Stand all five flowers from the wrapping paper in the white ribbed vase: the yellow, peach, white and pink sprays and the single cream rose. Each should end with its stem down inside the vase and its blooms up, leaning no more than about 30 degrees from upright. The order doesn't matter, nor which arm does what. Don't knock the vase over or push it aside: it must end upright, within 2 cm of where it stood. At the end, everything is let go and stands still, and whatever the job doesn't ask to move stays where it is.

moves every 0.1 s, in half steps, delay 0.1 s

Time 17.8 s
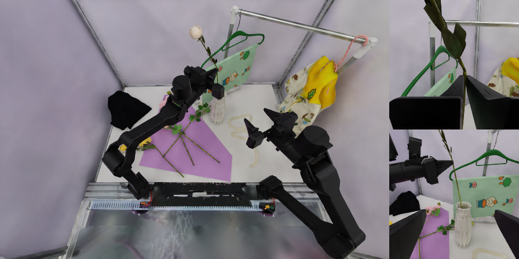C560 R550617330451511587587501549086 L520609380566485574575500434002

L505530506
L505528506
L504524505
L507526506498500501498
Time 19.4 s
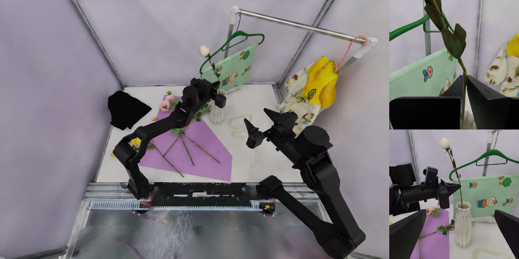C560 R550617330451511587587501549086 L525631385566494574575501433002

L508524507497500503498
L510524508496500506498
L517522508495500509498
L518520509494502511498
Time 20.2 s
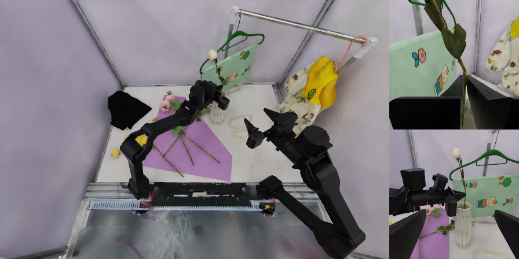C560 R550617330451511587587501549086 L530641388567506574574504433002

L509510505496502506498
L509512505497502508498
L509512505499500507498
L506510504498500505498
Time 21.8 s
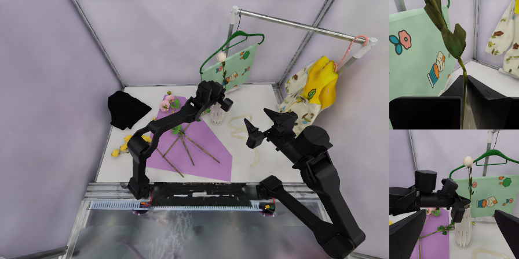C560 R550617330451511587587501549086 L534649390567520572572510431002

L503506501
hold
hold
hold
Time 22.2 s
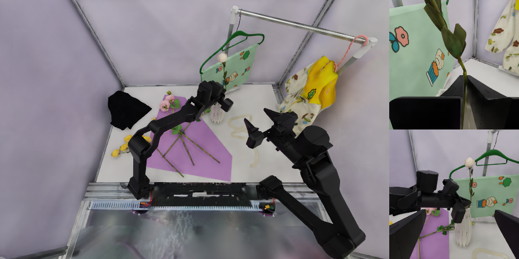C560 R550617330451511587587501549086 L535650391567522571571510430002

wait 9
L501498502500498500536
L498498501501498502536
L500498500501500502528
L500502500500500500507
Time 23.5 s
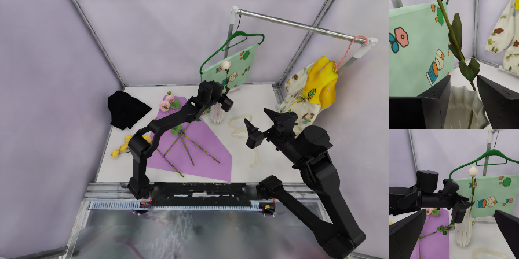C560 R550617330451511587587501549086 L535650391566522571571511431035

hold
hold
hold
L495500494
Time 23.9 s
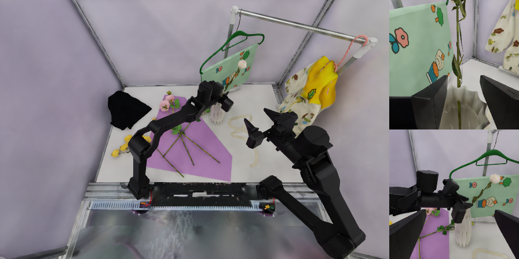C560 R550617330451511587587501549086 L535650391566522572571511431039

L487500486
L483500482
L482498480
L487498486
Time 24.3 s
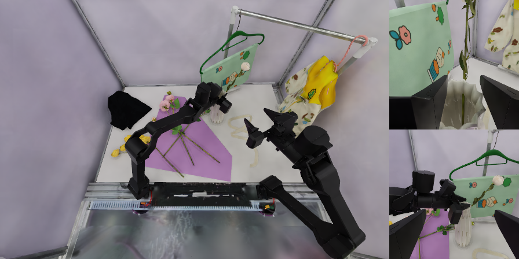C560 R550617330451511587587501549086 L532650388566522571571511431039

L478484477
L466472465
L451454446
L442446437
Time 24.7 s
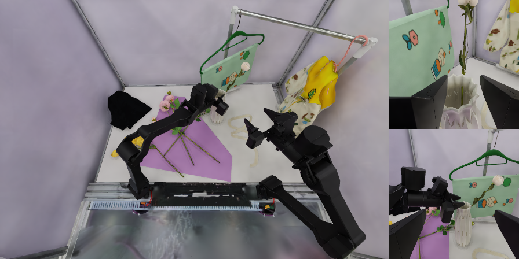C560 R550617330451511587587501549086 L527645382566522572571511431039

L451454446
L466468461
L484486481
L495496494
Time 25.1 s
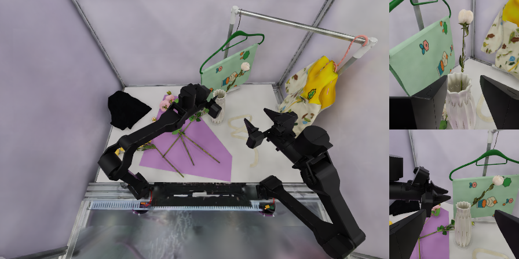C560 R550617330451511587587501549086 L518637373567521572571511431039

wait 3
L500502500497500499500
L497514503491498500500
L495530509481494498500
L492546510471492498500
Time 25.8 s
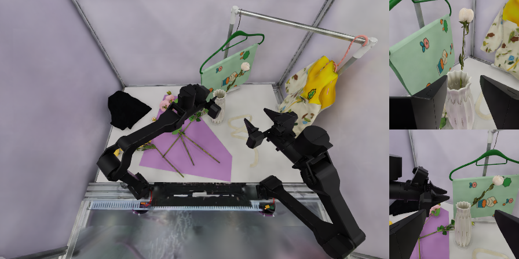C560 R550617330451511587587501549086 L518638373566524571572508431039

L490562511462488498500
L485572511456484496500
L480582509449480495500
L475590507445476495500
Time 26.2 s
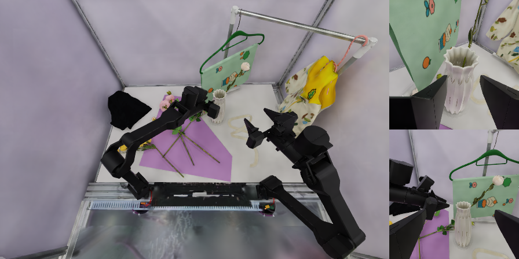C560 R550617330451511587587501549086 L515651375560542569578489439039

L470594501441470496500
L463596497439464497500
L456596492437460498500
L451596485438456500500
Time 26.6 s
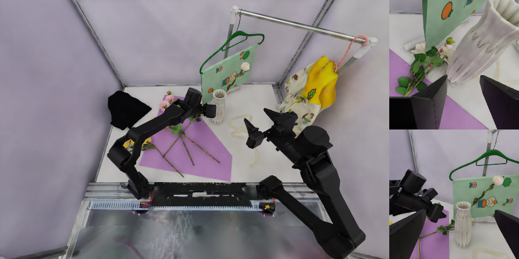C560 R550617330451511587587501549086 L508669374546567558589467468039

L448588478439452502500
L445584472442448503500
L444574469445446506500
L445566466449446508500
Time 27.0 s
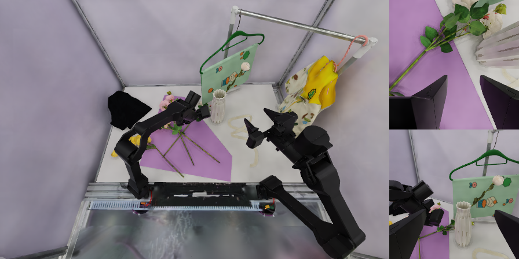C560 R550617330451511587587501549086 L498686369527588539593465515039

L446556464452448511500
L449546462459450512500
L452538463464454512500
L458530467468458512500
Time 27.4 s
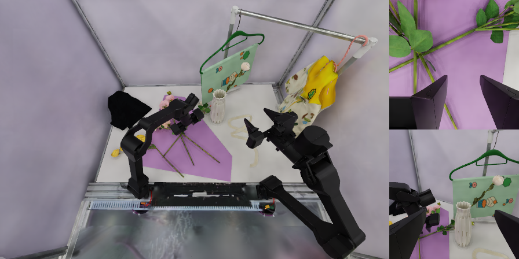C560 R550617330451511587587501549086 L487696362509598516582483555039

L464522470475464512500
L471516476480472509500
L481510482485480507500
L489504490491488504500
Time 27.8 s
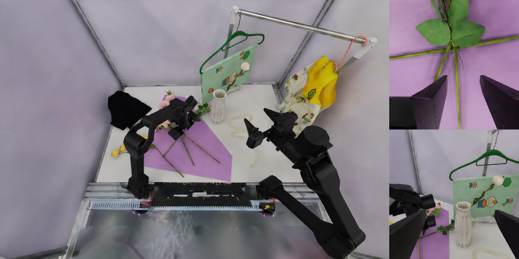C560 R550617330451511587587501549086 L481700357499600501568500574039

L496502495495494503500
hold
hold
hold
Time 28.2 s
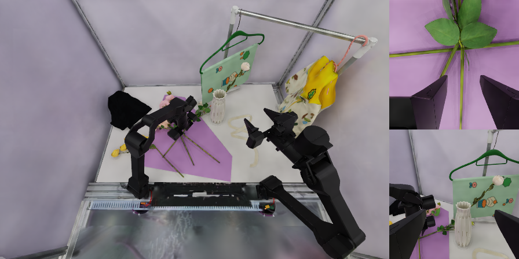C560 R550617330451511587587501549086 L480700356498600498565503576039

hold
L501504497500500500475
L501506497500500500475
L501508497501500502490
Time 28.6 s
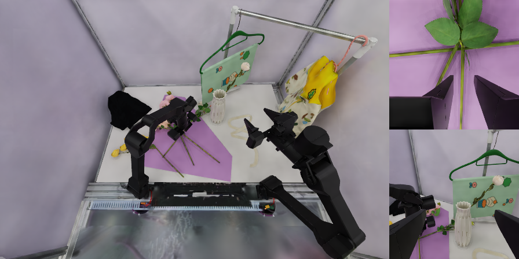C560 R550617330451511587587501549086 L480701356498600498565503576014

L503508497500500500509
L502510495
L502510495
L503508497
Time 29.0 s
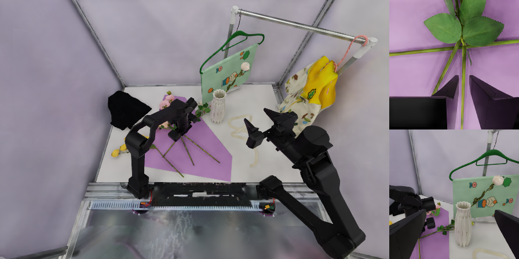C560 R550617330451511587587501549086 L480703355497600498565503576013

L502508499
L500508500
L499510498
L499510498
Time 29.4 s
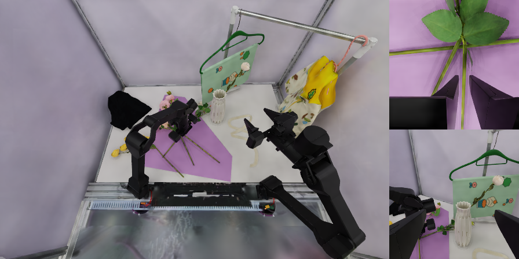C560 R550617330451511587587501549086 L480704355497600498565503576013

L500510500
L500510500
L500510500
L500510500
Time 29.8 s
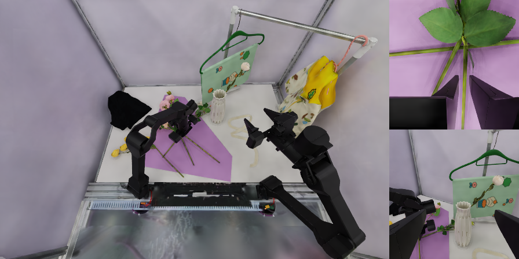C560 R550617330451511587587501549086 L480706355497600498565503576013

L500510500
L499510498
L500508500
L500510500
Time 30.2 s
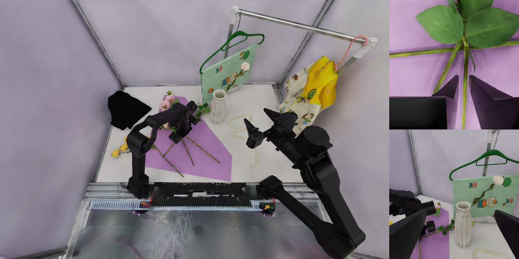C560 R550617330451511587587501549086 L480708355497600498565503576013

L500510500
L500506500
L499506498
L500508500
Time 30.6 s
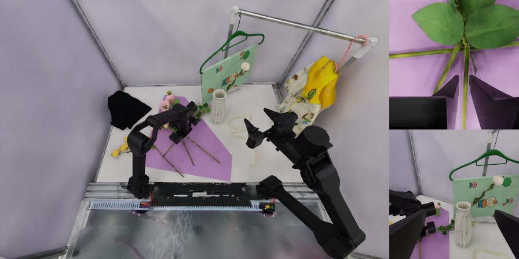C560 R550617330451511587587501549086 L480709355497600498565503576013

L498508501
L500508500
L500508500
L499508498
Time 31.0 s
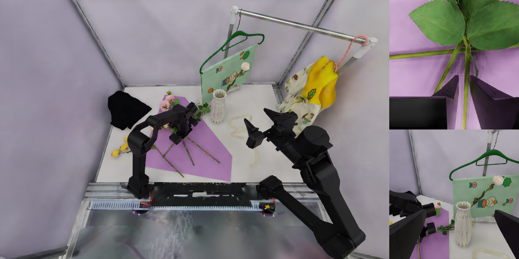C560 R550617330451511587587501549086 L480711355497600498565503576013

L500504500
hold
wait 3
L500500500
L500498500500498500487
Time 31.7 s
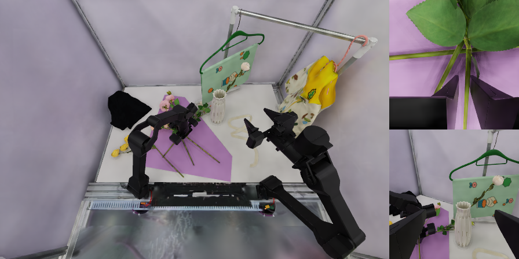C560 R550617330451511587587501549086 L480712355497600498565503576013

L500498500500498500487
L500500500
hold
hold
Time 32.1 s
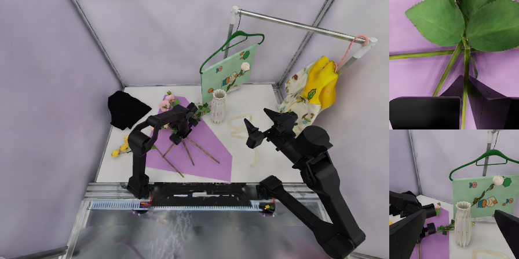C560 R550617330451511587587501549086 L480711355497600498564503577002

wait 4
L500492500
L500484500
L501466502504502498498
L503454501504504500498
L506434504510508498498
L509420505514510496498
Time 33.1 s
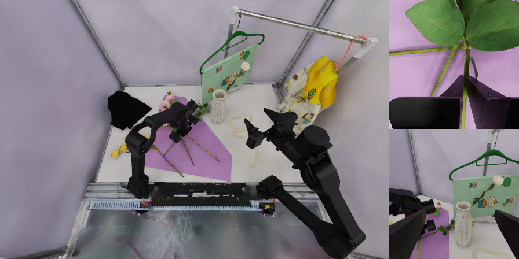C560 R550617330451511587587501549086 L481704355498600500565501576002

L515402508522516494498
L520392510526520494498
L522392510531524495498
L523396511532524494498
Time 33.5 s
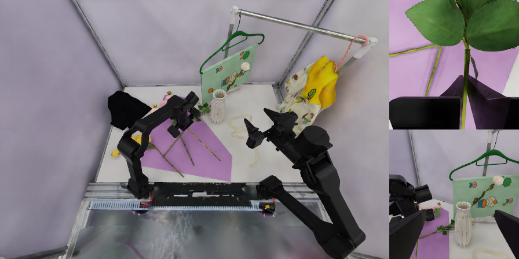C560 R550617330451511587587501549086 L485682357504598517575486565002

L522402510530524493498
L522402510530524493498
L522406510531524495498
L522406510532522494498
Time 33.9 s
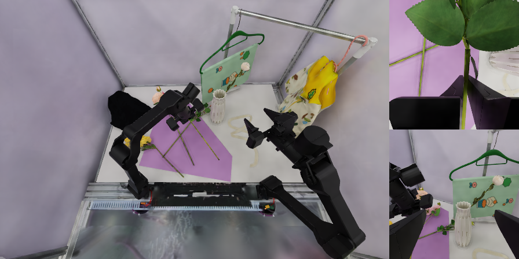C560 R550617330451511587587501549086 L489665359512593534582472549002

L522410510532522494498
L523412511532524494498
L523414511532524494498
L524414509532522494498
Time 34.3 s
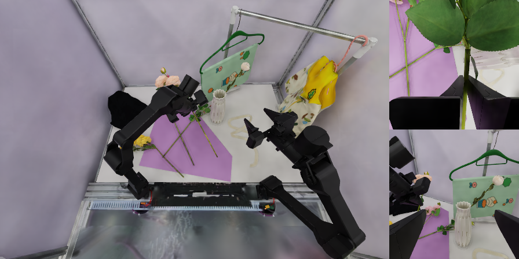C560 R550617330451511587587501549086 L494648361523583551587459528002

L524414509532522494498
L524416509533522496498
L526420508534520497498
L526418508534520497498
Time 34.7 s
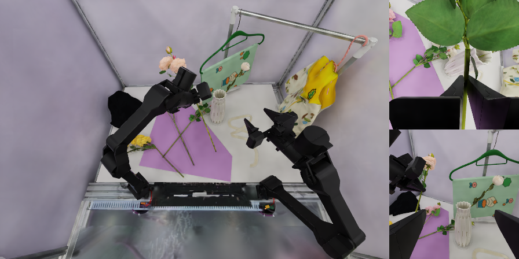C560 R550617330451511587587501549086 L499631363535569563588452504002

L528420507534518497498
L526420508534518497498
L528426507535518499498
L527426510537516498498
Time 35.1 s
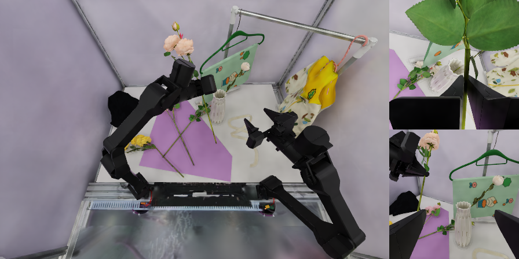C560 R550617330451511587587501549086 L504616364546552572586452481002

L528430509537514498498
L527432512537514498498
L526440514538512500498
L526442514538512500498
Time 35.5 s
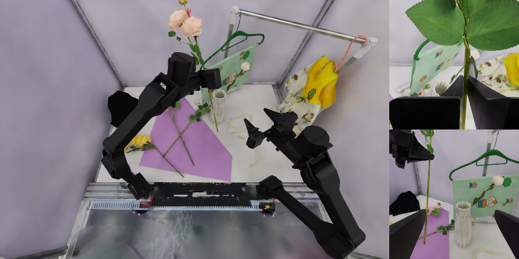C560 R550617330451511587587501549086 L510603367554533578582459460002

L524448518538510502498
L522450519538510502498
L523456520540508501498
L521460521540508501498
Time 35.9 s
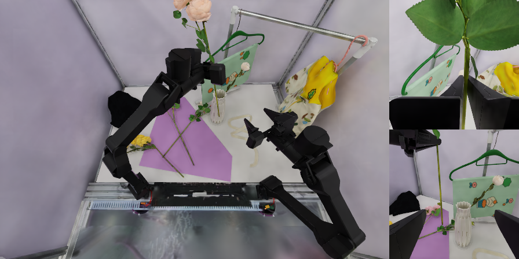C560 R550617330451511587587501549086 L515593371560512579579472445002

L517466523538506502498
L517470523538506502498
L513478518534504502498
L509484515528502503498
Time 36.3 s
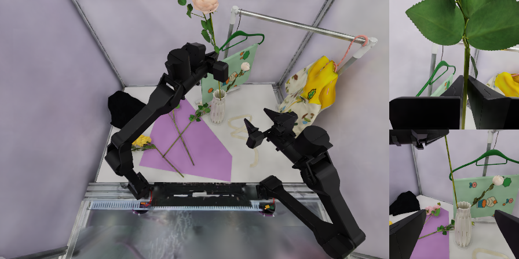C560 R550617330451511587587501549086 L519586376564491577576489436002

L506490513519502502498
L504494509513502500498
L503496503509502500498
L503498503
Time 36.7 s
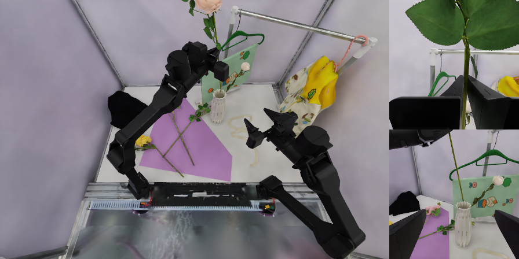C560 R550617330451511587587501549086 L520585378565483574575498434002

L502498504504500500498
hold
hold
hold
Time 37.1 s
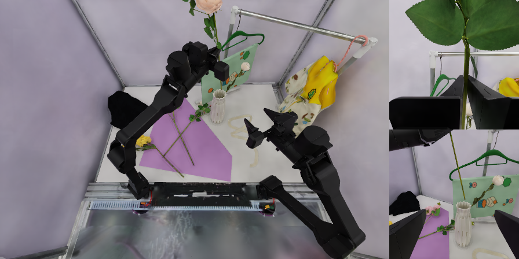C560 R550617330451511587587501549086 L520584379565480573575499433002

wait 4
L497512497501500502498
L492520493500500504498
L495518494
L497518497
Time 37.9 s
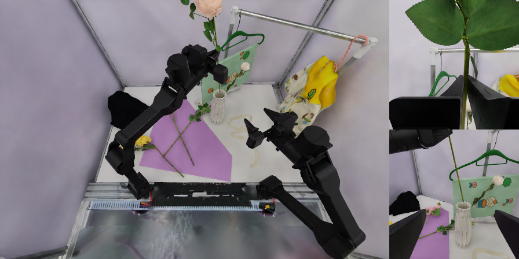C560 R550617330451511587587501549086 L520587378566482573575500433002

L500524500
L501530502
L500530500
L500528500
